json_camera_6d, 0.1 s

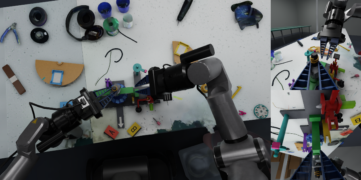R 8 -6 739, -71 18 68, 9 98 -17, 17. L -86 3 704, 83 -55 11, 56 82 -14, 16. Camera 859, 0 -17 -99
{"right": {"position": [0.008, -0.006, 0.739], "rotation": [0.697, 0.055, 0.715, 0.093, 0.982, -0.166], "gripper": 0.017}, "left": {"position": [-0.086, 0.003, 0.704], "rotation": [0.010, -0.177, -0.984, 0.555, 0.819, -0.141], "gripper": 0.016}}

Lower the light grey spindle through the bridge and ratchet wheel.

{"right": {"position": [0.009, -0.006, 0.738], "rotation": [0.697, 0.055, 0.715, 0.093, 0.982, -0.166], "gripper": 0.016}, "left": {"position": [-0.086, 0.004, 0.708], "rotation": [0.010, -0.174, -0.985, 0.556, 0.820, -0.139], "gripper": 0.000}}
